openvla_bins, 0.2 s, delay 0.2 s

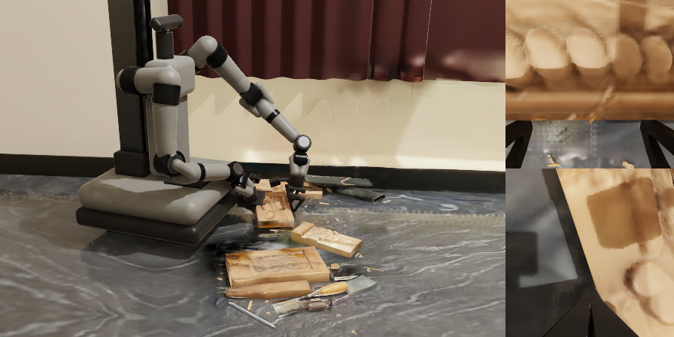R 4 163 2112, 14 60 78, 97 7 -22, 0. L 160 148 2148, -15 93 34, -5 -35 94, 89. Camera 905, 0 -94 -34

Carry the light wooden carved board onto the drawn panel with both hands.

128 114 118 122 138 127 3 129 114 119 128 126 131 252
